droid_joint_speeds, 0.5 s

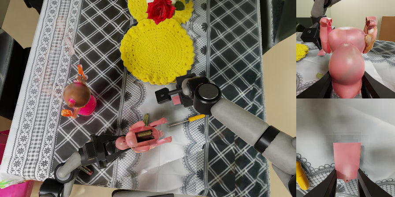R joints -48 16 -61 -65 -28 31 -71, 574 -106 24, 0 -7 -100, 99 13 -1, 27. L joints -11 52 -46 -80 51 -47 -63, 432 117 89, 19 -98 6, -98 -20 -1, 36. Torso joints 616. Base. Camera 359 96 804, 28 -8 -96, -11 -99 5

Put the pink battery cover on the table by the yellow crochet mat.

[0.03, -0.03, 0.02, 0.06, -0.03, -0.03, 0.02, 0.74, 0.00, 0.00, 0.00, 0.00, 0.00, 0.00, 0.00, 1.00, 0.000, 0.000, 0.000, 0.000]
